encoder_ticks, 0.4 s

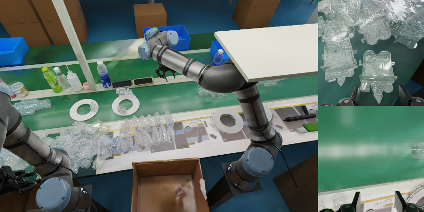R joints -52 -129 -53 -111 83 37, 610 -161 205, -24 -34 -91, 9 -94 33, 52. L joints 16 -90 -143 -76 74 160, 158 637 28, 44 -50 -74, -75 -66 0, 60. Camera -221 47 960, 63 -10 -77, -16 -99 0
1459,575,1447,780,2996,2466,52,2232,1020,426,1183,2885,3873,60

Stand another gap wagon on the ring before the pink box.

1459,575,1447,780,2996,2466,52,2228,1013,419,1196,2882,3871,60
